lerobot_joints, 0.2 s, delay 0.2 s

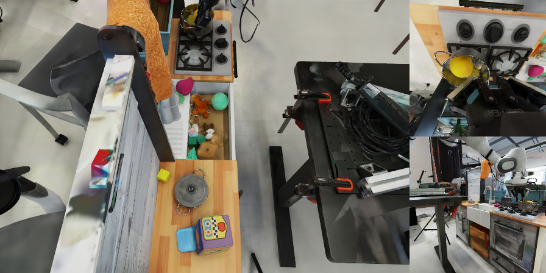R joints -42 79 11 -49 6 143 -52, 688 -464 95, 34 3 -94, -10 99 -1, 36. Camera 619 362 786, 2 -46 -89, -100 -6 1
{"j1.pos": -42.2, "j2.pos": 79.4, "j3.pos": 10.6, "j4.pos": -49.1, "j5.pos": 6.1, "j6.pos": 142.6, "j7.pos": -52.0, "grip.pos": 40}

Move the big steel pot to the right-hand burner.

{"j1.pos": -45.8, "j2.pos": 59.7, "j3.pos": 11.4, "j4.pos": -74.0, "j5.pos": 7.4, "j6.pos": 147.1, "j7.pos": -53.1, "grip.pos": 100}
